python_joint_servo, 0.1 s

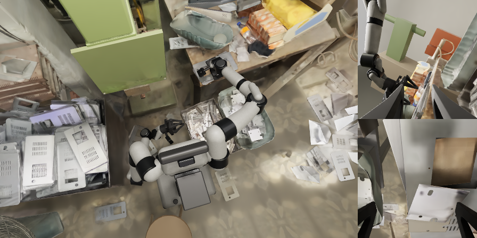R joints -57 59 -60 -89 -20 15 -72, 491 -348 68, 4 -17 -99, 99 12 2, 88. L joints 23 27 -19 -108 -63 -78 4, 229 -59 51, -2 -95 32, -37 -29 -88, 30. Camera -88 42 1302, 27 -7 -96, -26 -97 0
right.servo_j([-0.990, 1.023, -1.049, -1.548, -0.340, 0.264, -1.262])
right.gripper.move(0.088)
left.servo_j([0.405, 0.465, -0.327, -1.887, -1.103, -1.359, 0.068])
left.gripper.move(0.030)

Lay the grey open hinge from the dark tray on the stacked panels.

right.servo_j([-1.023, 1.134, -1.134, -1.706, -0.371, 0.187, -1.202])
right.gripper.move(0.090)
